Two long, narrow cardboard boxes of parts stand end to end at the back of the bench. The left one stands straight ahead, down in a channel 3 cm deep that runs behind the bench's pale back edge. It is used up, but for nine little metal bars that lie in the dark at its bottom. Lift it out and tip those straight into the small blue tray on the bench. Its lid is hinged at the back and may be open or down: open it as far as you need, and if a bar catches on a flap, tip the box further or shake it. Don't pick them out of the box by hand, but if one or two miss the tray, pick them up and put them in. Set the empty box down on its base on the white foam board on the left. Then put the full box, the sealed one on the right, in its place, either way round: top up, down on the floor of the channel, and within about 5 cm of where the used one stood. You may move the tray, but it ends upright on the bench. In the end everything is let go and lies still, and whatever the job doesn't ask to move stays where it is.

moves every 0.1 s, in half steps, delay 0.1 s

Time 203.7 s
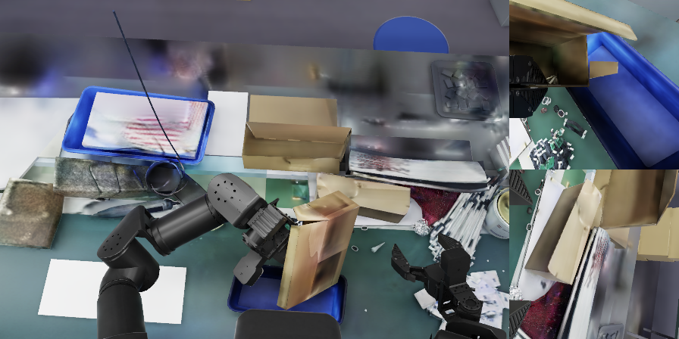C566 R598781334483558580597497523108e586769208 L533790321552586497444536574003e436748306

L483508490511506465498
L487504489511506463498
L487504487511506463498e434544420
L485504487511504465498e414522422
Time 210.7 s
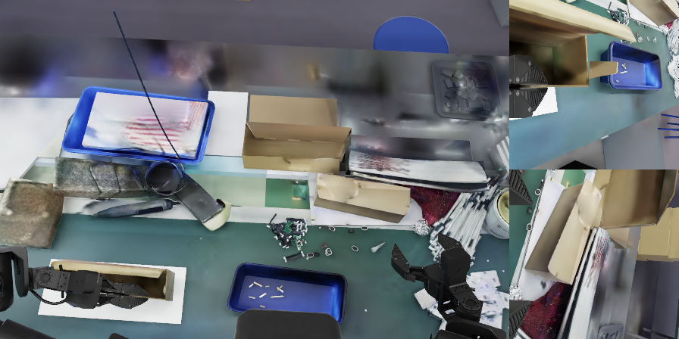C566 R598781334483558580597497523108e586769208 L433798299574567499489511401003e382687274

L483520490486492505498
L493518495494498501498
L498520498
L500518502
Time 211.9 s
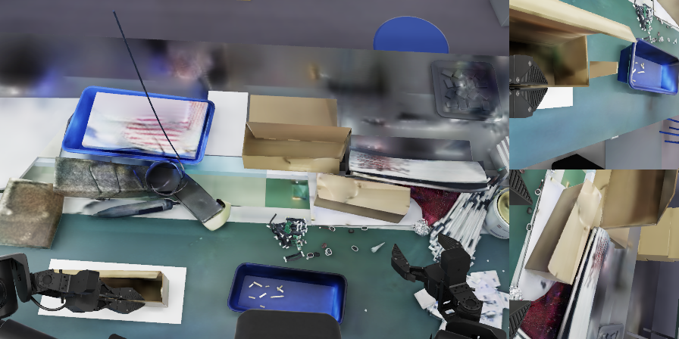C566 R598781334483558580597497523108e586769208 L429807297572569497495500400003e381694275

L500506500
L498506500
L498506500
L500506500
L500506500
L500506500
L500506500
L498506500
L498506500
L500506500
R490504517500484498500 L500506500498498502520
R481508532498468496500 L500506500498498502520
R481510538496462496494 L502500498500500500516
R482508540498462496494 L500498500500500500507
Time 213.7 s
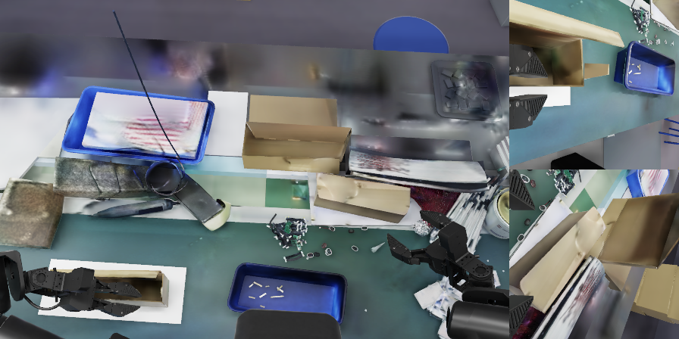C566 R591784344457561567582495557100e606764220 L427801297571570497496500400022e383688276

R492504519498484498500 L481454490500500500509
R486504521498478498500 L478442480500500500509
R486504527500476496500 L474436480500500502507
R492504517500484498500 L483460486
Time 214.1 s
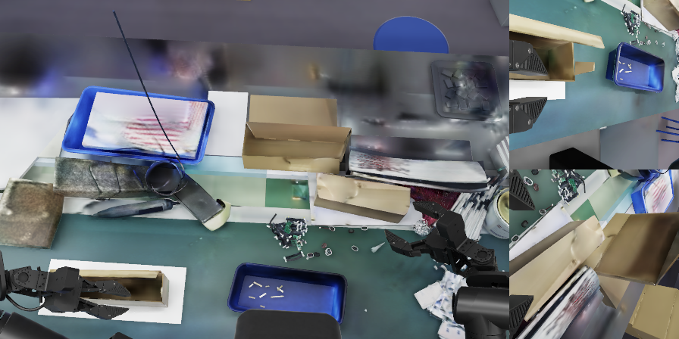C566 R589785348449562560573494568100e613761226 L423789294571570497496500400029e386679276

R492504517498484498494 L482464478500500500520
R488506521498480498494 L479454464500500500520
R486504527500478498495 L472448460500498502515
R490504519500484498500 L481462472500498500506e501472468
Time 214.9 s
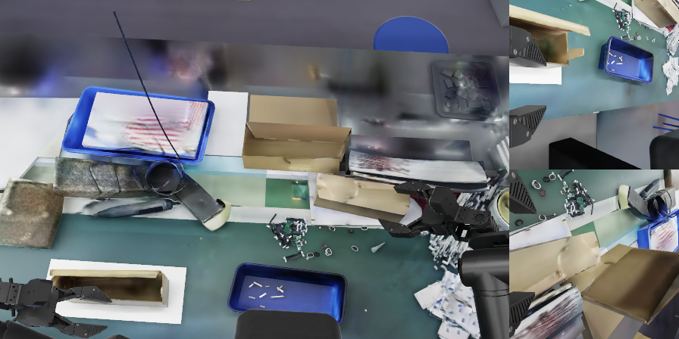C566 R583787357436565540549494587094e621754243 L418777286572570497496500400050e388670271

R489508533500478498500
R494504519500488498500
R496502516500490498500 Le497498486
R493504515500488498500 Le495498484
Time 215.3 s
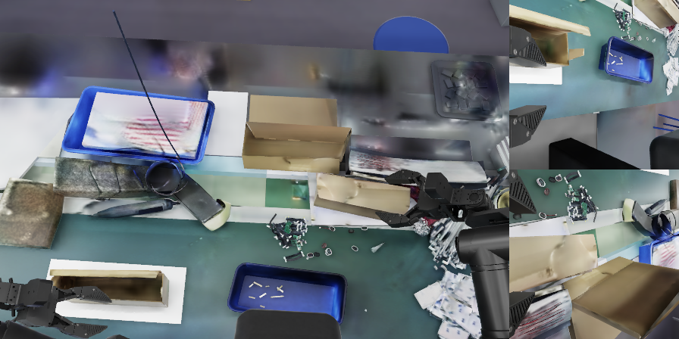C566 R581789362431567528533494594094e622751256 L418777286571570497496500400050e388670270

R494504517500490498500
R491502513498490500500
R493502513500490500500
R493502515500490498500
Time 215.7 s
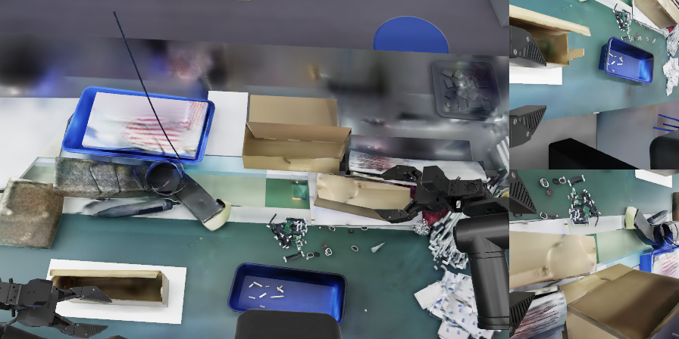C566 R579790365430567523526495596094e620751261 L418777286572570497496500400050e387670269

R493504513500490498500
R495500511500494500500
R496500504
R498500502e506492501 Le497498488
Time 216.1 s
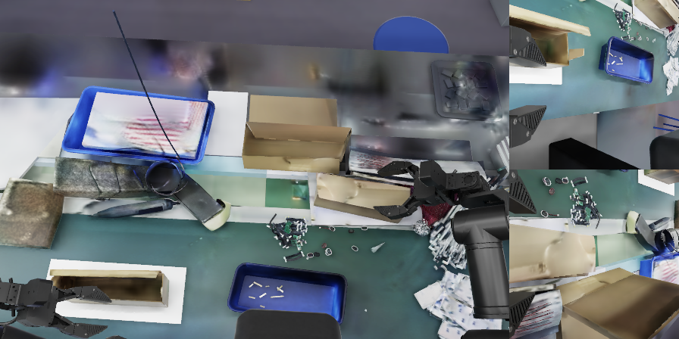C566 R578791367429568518520495598094e619750266 L418777286572570497496500400050e387670268

Re506492501 Le497498488
hold
hold
hold
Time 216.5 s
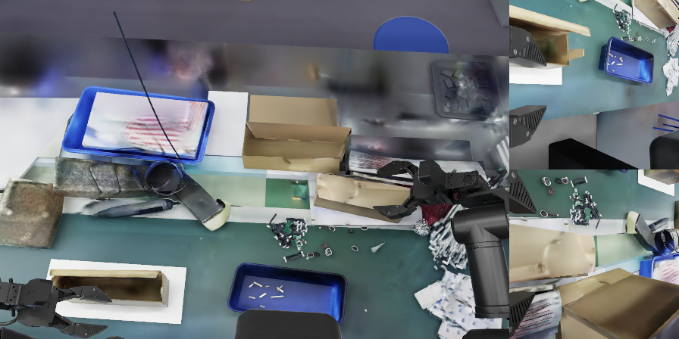C566 R578791367429568518520495598094e619749266 L418777286572570497496500400050e387670267

hold
R478516504500502500500
R455532508500504500500
R456544502
R472546499
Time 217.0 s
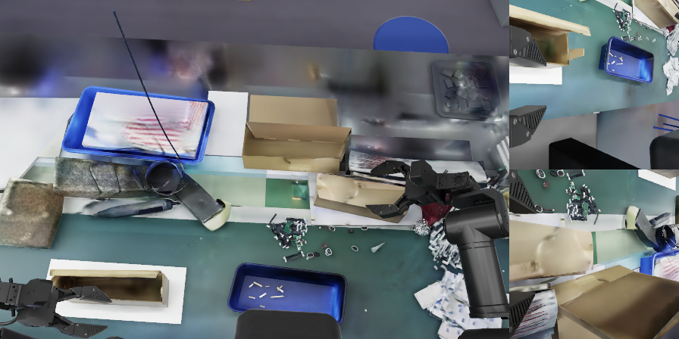C566 R573794369429568520522494597094e617751267 L418777286571570497496500400050e387670267

R486548501
R488546501
R494530501
R498510500500500500467
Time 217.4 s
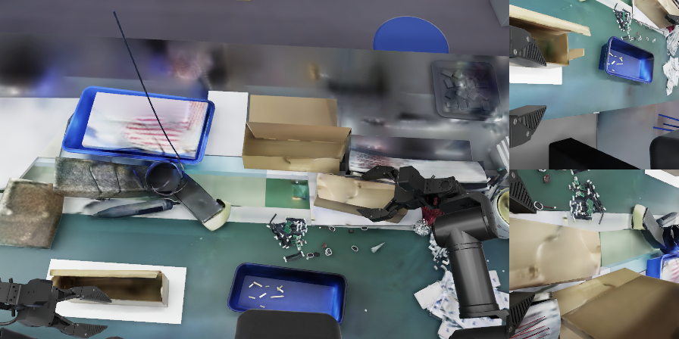C566 R570802369429568519521494598094e615753267 L418777286572570497496500400050e387670267

R500500502500502500467
R500500500500500500473
R496504496500500500483
R496504498500500500483
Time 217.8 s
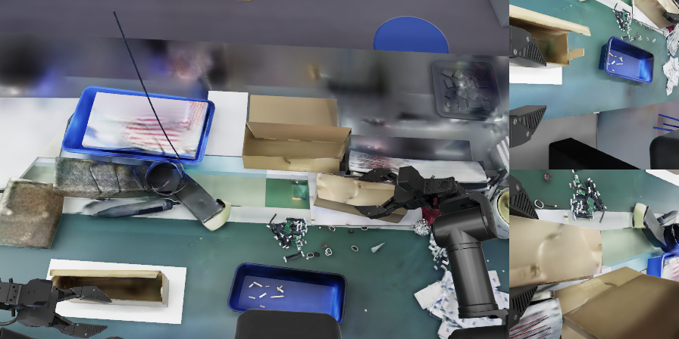C566 R571803369429568520522494597078e614754268 L418777286572570497496500400050e387670267

R498504498500500500483
R493490495504500500490
R489474493510500497490
R487464491512498497490
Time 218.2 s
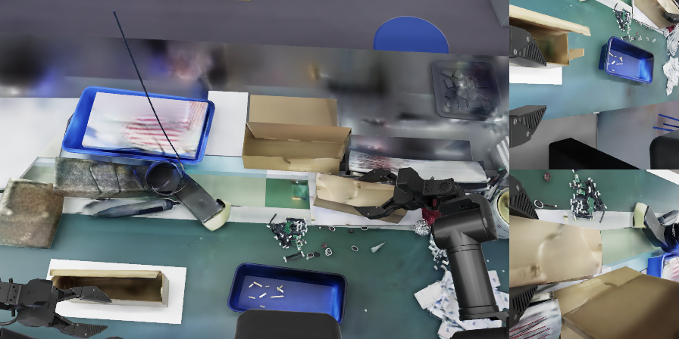C566 R570803369430568521522493597078e615754267 L418777286572570497496500400050e387670267

R491456495514500499490
R498466500510502499490
R500482502
R502488504
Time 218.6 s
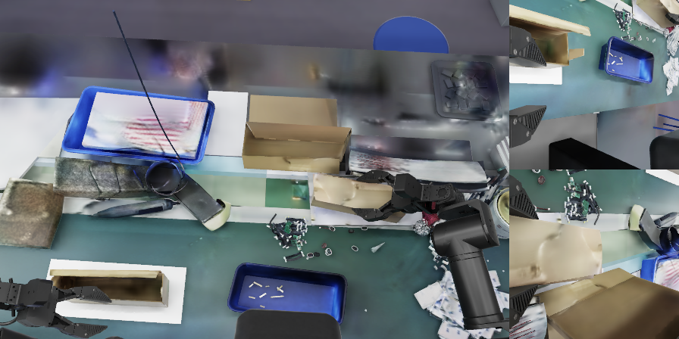C566 R568798367431568525522487597078e617754262 L418777286572570497496500400050e387670267

R503488506
R503488506
R503488508
R503490506
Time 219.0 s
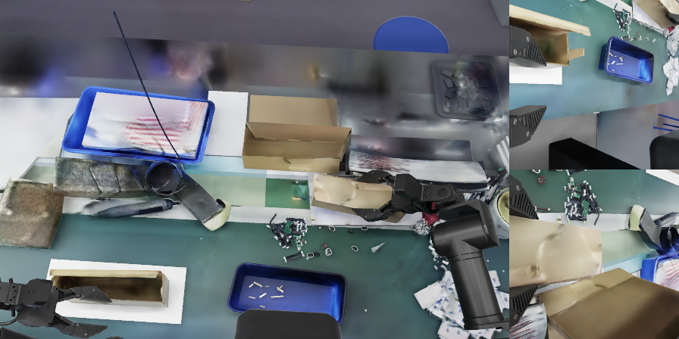C566 R568798367431568525522487597078e617754262 L418777286572570497496500400050e387670267

R500492504
R500494504
R500496502
hold
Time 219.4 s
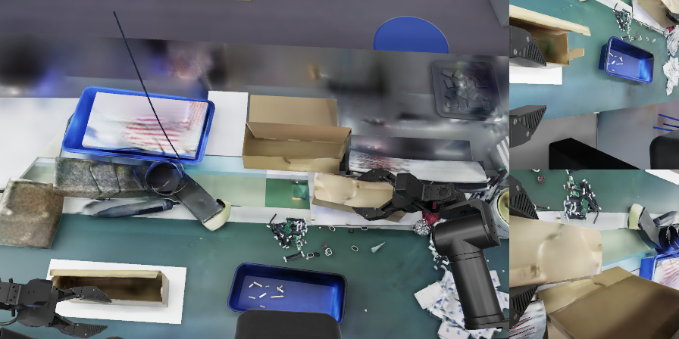C566 R568797367431568526522486597078e617754262 L418777286572570497496500400050e387670267

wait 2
R470500505
R441500510498498502490
R423500509
R425502511
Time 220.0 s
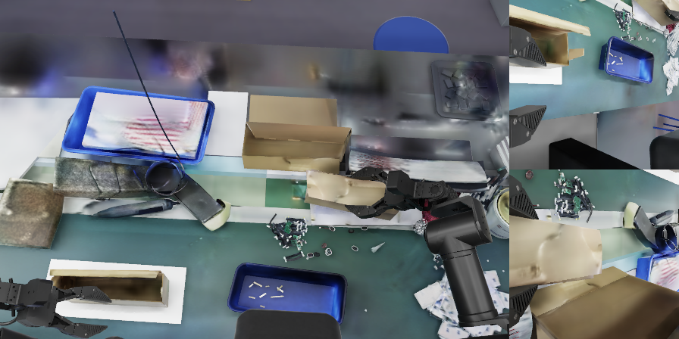C566 R561797369431567525522487597078e615755264 L418777286572570497496500400050e387670267

R425502511
R425502509
R425500509
R423500511498496500490
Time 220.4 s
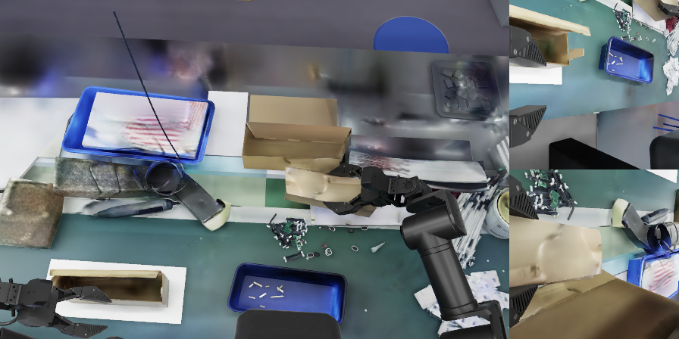C566 R547797371430567525522487597078e609758268 L418777286572570497496500400050e387670267

R423500511
R427502511
R427504511500496500490
R425504511
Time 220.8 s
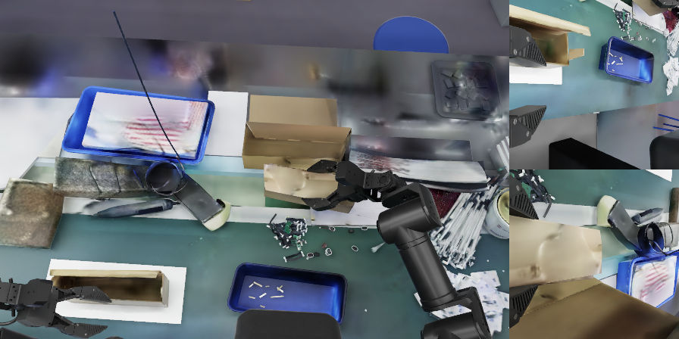C566 R532797374430567523520487597077e602760274 L418777286572570497496500400050e387670267

R427506513500492498490
R427508513500490498490
R427506513500490500490
R425506513502488500490
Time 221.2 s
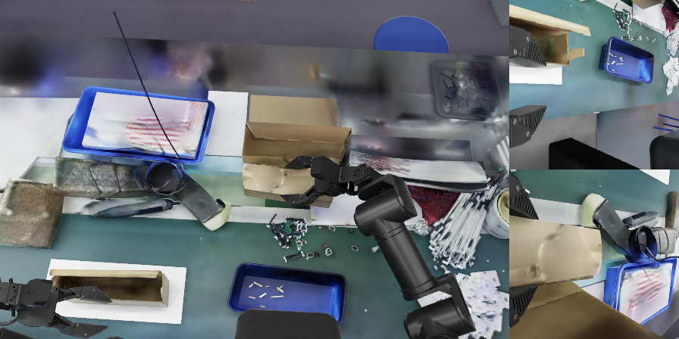C566 R518798376429568520515487598077e594760280 L418777286572570497496500400050e387670267

R425506515502488500490
R429506513502490500490
R457504508500494500490
R476520504496496498490
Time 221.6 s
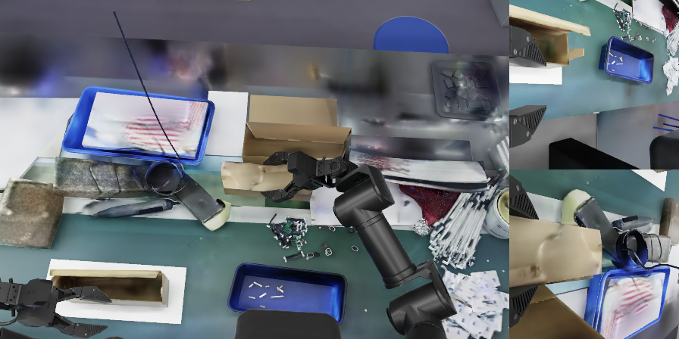C566 R505799379428567516508486599077e585758287 L418777286572570497496500400050e387670267

R484534505494498499490
R482534502494496501490
R486524501
R492520501496498500490
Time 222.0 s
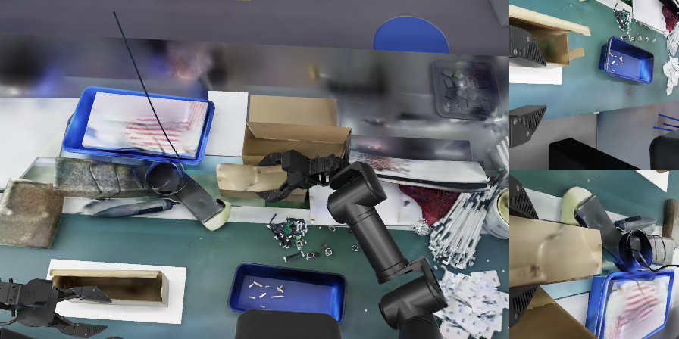C566 R502804380427568513507489599077e582757289 L418777286572570497496500400050e387670267

R494518501e501488512
R496516500496500498490e503486512
R500516500
R500518500496500498490
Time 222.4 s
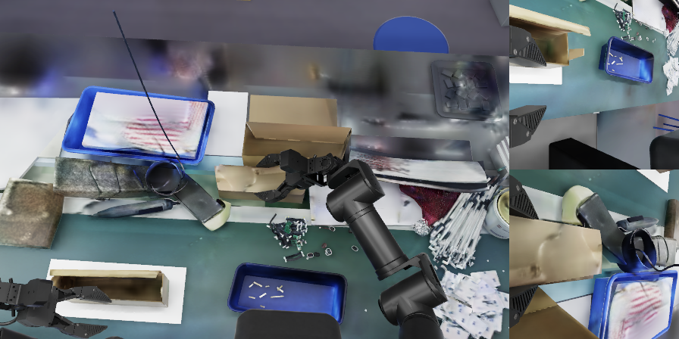C566 R502808381427568511507492599077e581755292 L418777286572570497496500400050e387670267

R496518500
R494512499
R494506497
R496504496e503492506
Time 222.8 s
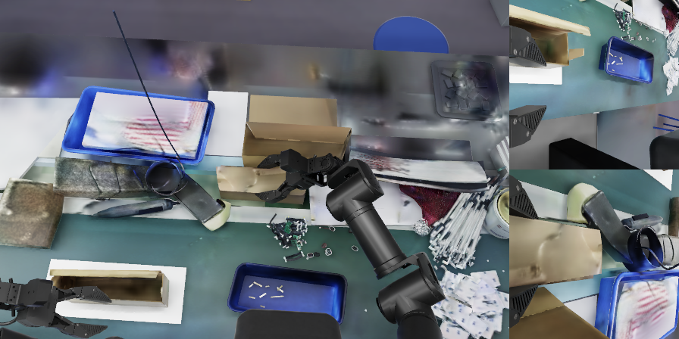C566 R502811382428568510507493600077e580755292 L418777286572570497496500400050e387670267

R494502497e503492506
hold
hold
hold
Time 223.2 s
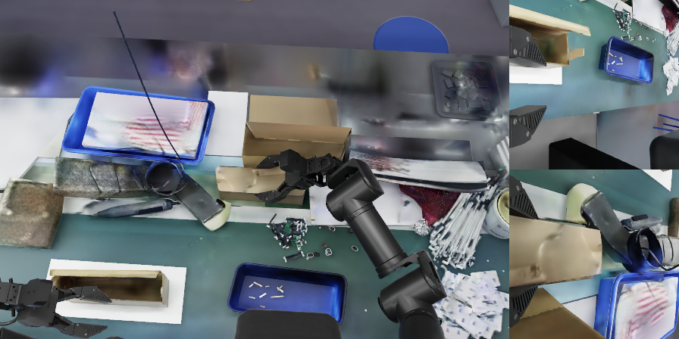C566 R502811381427568510507493600077e581754293 L418777286572570497496500400050e387670267

hold
R498502498498500500525
R498500500498500500525
R500500500498500500520
R506508497498500500509
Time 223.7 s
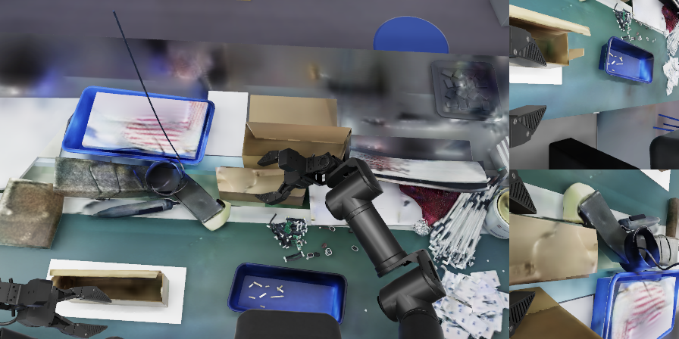C566 R501810382427568510506493600096e580754293 L418777286572570497496500400050e387670267

R504508496
R504506498
R502506498
R502504498
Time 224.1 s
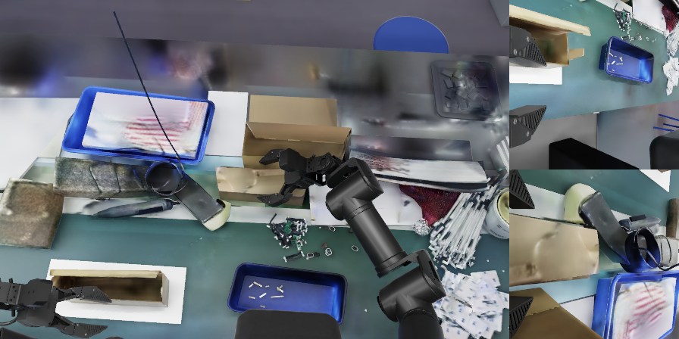C566 R501810382427568509506493600102e580754293 L418777286572570497496500400050e387670267

R512466499506500499500
R524428502514500499500
R525424488516500499500
R521442468514500499500
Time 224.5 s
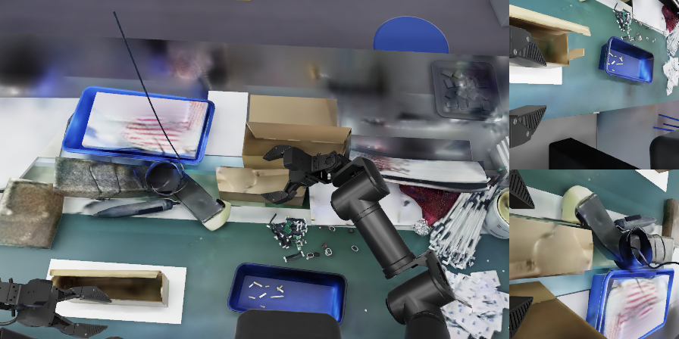C566 R504801381427568513507488599102e586754291 L418777286572570497496500400050e387670267

R518452460514498499500
R520450460512500499500
R512470477508500499500
R503492492
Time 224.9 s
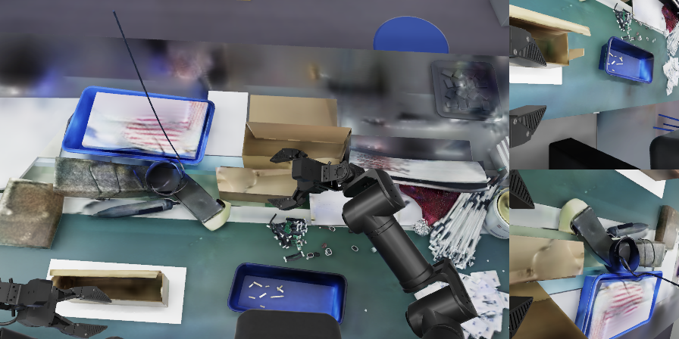C566 R508791374428567518506480598102e595756284 L418777286572570497496500400050e387670267

hold
hold
hold
hold
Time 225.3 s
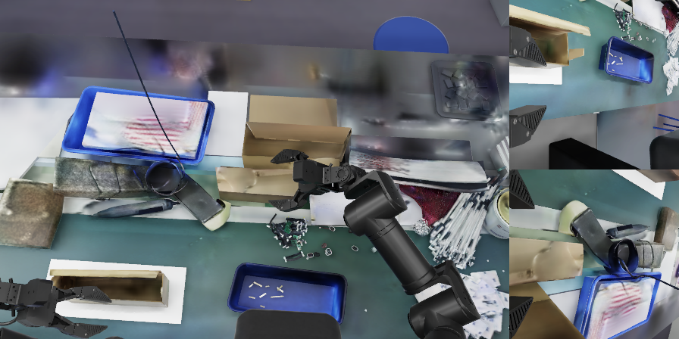C566 R508791373428567519506479598102e596756284 L418777286572570497496500400050e387670267

hold
hold
hold
hold
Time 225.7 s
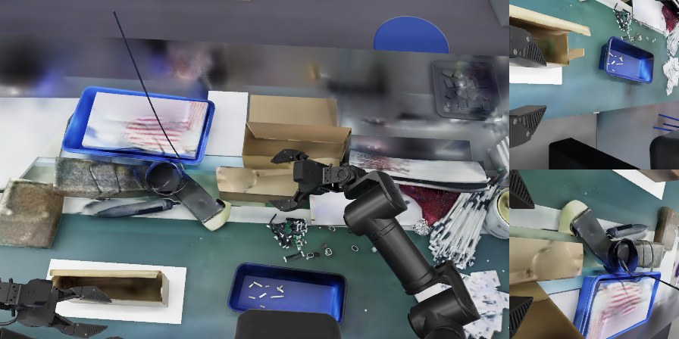C566 R508791373428567519506479598102e596756283 L418777286572570497496500400050e387670267

hold
hold
hold
hold
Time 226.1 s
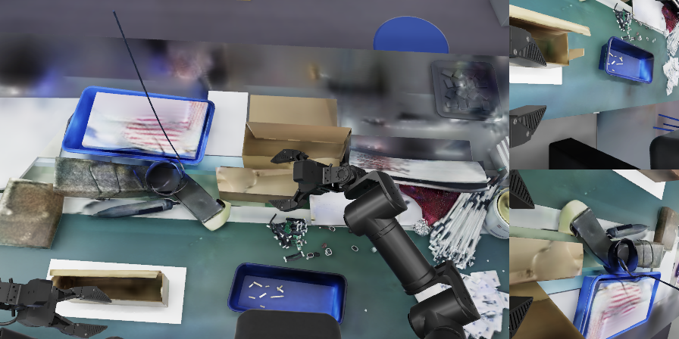C566 R508791373428567519506479598102e596756283 L418777286572570497496500400050e387670267

hold
hold
hold
hold
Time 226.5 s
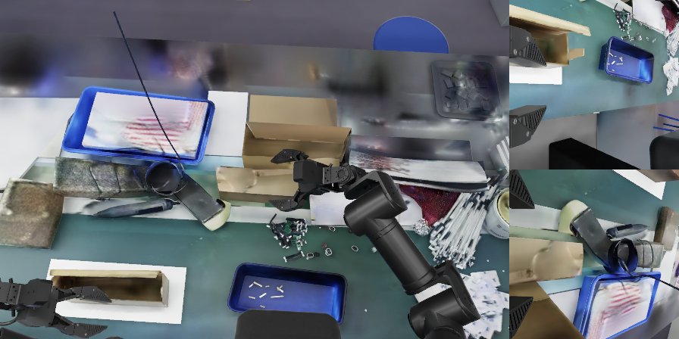C566 R508791373428567519506479598102e596756283 L418777286572570497496500400050e387670267

done
